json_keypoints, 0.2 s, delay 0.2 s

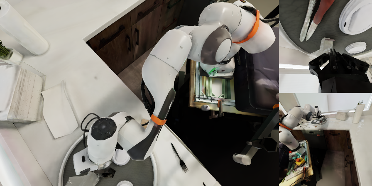R 553 714 72, 14 57 -81, -97 24 0, 8. Camera 405 522 737, 4 -29 -96, -99 -15 0
{"arm": {"points": [536.3, 646.4, 169.4, 566.5, 711.1, 72.0, 539.4, 717.6, 71.9]}}

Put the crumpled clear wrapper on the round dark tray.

{"arm": {"points": [534.6, 647.0, 170.4, 580.1, 708.0, 72.8, 521.7, 722.2, 73.0]}}
